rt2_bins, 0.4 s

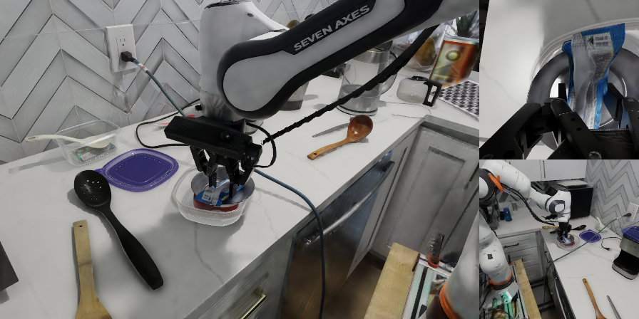R 471 97 72, 0 0 -100, 98 18 0, 42. Camera 159 509 468, 47 -70 -53, -81 -58 6

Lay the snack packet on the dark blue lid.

0 128 128 128 127 128 128 255
